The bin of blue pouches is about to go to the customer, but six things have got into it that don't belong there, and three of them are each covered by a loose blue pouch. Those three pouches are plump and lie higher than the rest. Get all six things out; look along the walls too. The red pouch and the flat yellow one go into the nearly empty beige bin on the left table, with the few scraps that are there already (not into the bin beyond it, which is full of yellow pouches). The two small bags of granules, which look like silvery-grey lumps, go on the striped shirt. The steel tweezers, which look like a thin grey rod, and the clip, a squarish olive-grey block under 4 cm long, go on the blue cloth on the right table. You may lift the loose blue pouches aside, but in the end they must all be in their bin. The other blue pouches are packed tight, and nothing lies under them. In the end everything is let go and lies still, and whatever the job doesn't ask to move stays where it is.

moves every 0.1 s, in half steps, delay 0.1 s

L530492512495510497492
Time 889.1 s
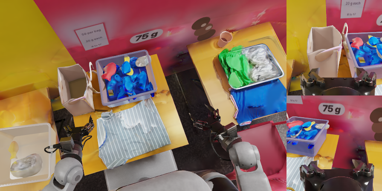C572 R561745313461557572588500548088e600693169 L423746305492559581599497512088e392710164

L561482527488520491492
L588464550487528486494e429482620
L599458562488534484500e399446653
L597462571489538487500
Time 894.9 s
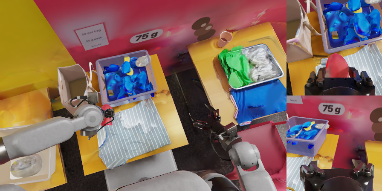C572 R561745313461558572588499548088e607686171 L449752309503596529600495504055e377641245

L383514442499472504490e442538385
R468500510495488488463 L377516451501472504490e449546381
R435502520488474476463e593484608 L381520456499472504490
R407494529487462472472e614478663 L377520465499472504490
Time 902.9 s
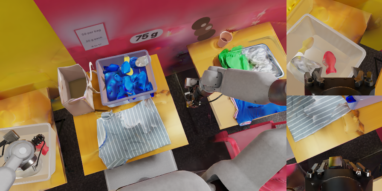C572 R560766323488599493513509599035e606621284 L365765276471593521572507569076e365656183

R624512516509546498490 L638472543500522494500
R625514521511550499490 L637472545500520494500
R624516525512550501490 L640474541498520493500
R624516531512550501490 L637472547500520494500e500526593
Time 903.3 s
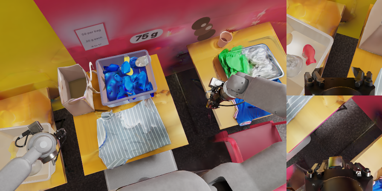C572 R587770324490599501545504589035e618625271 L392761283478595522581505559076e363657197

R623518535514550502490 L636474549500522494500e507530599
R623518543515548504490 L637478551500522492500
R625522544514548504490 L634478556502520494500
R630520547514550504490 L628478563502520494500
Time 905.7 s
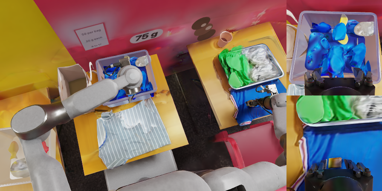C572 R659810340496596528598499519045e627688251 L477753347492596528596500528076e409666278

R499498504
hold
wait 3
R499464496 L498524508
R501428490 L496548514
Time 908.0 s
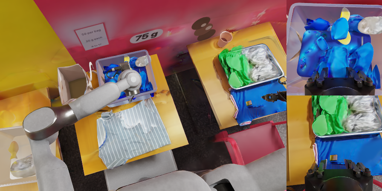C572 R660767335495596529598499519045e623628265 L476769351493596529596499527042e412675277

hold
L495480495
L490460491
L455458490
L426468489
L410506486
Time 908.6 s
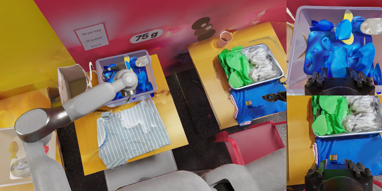C572 R660767334495596529598499519045e623628265 L470764349493596528596500527042e407673275

L421532487
L450550487
L473554491
L495544497
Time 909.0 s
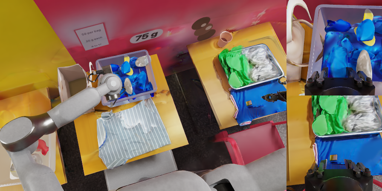C572 R660767334495596529598499519045e623628265 L457770347493595529596499527042e397674268

L494536500
L497518503500498500529
L499508502500498500529
L501500502500500500526
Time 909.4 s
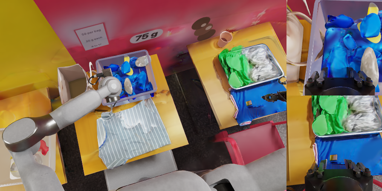C572 R660767334495596529598499519045e623628265 L456776346493596528596499527053e398676268

L501500502500500500509
hold
hold
hold
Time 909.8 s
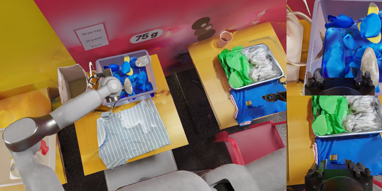C572 R660767334495596529598499519045e623628265 L456776346492596528596499527070e398676268

hold
L503478497
L505456495
L527434501502500501487
L542424507502500501487
L571436515502502501490
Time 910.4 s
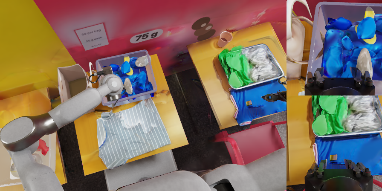C572 R660767334495596529598499519045e623628265 L459768345492596528596500528063e399673270

L583452524
L574468524e555502533
L554476521e545504524
L526486513
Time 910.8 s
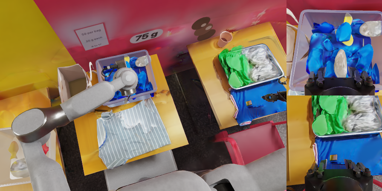C572 R660767334495596529598499519045e623628265 L474759349492595529596500527057e408671276

L507496504
L495498503
L496500501
L496500501
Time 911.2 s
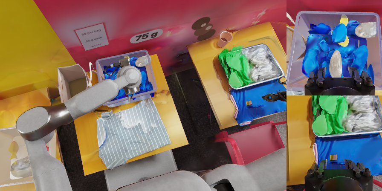C572 R660767334495596529598499519045e623628265 L476758350492595529596500527057e410672277

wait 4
L498522508
L496544514
L497558510
L498558506
L498548506
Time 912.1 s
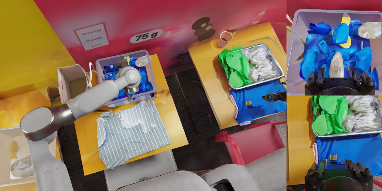C572 R660767334495596529598499519045e623628265 L475766353492595529596500528057e412675277

L499540504
L501530502
L502526501
L502516499498502499460
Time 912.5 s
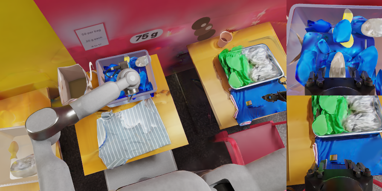C572 R660767334495596529598499519045e623628265 L474773354492595529596500528057e413678277

L502506499498502499460
L504502499501500498460
L506500500501500498471
L504500499500502500471
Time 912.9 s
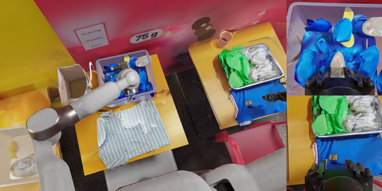C572 R660767334495596529598499519045e623628265 L474774354492596528596500528030e414679277

L504500499500502500471
hold
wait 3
L501480496
L502460492
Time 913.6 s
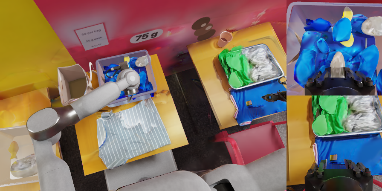C572 R660767334495596529598499519045e623628265 L475774353492596528596500527030e413678277

R467496506496490499524 L500440475502512494490
R437492512494480498524 L501432459505522491490
R397484522492470500518 L495448416500530492490
R378484521489466501505 L498468382496536493490
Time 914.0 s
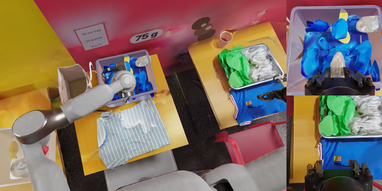C572 R652765336494596526596498528067e620625267 L474764347499596530598496517030e404674273

R365482526489462503500 L495490364491536494490
R364482522489460503500 L491504361490534497490
R363482524491460504500 L493512362490534497490
R363484526493460504500e474488526 L494516360491534495490
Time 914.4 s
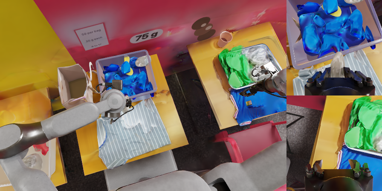C572 R627761341488598516585502553069e614619273 L473762321509597524599493493030e389671262

R365488526493460504500e476496529 L492540367491532494490
R364486530492460506500 L492562376493532494490
R365488534492460506500 L491596400494518498490
R368490535494460507500 L495616426496504499490e499544481
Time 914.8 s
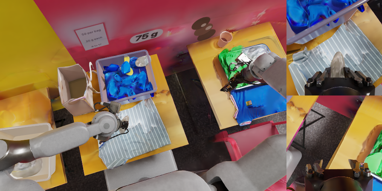C572 R599758347481598506566508574069e607617281 L472771298516597518595489472030e380674251

R371492540495460509500e455516554 L497614456e511540499
R373494543495460509500e452524556 L491602479
R374496547500462508500 L493580496
R373496549505464505500 L495566497
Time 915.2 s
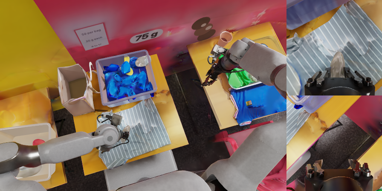C572 R573756354475597496542515589069e596619292 L472791290517597516595488471030e381682249

R375500549510468503500 L496548499
R375502549513468499500 L496538499e512502516
R376506552513468499500 L496520501498500501523e510490517
R374506553513468499500e433526540 L493508502499500502523
